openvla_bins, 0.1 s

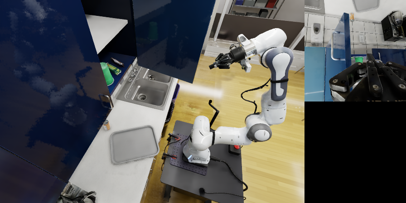R 342 -200 878, -83 37 41, 0 74 -67, 1. Camera 1287, 0 -64 -76

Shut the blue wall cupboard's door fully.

124 117 136 128 123 125 0
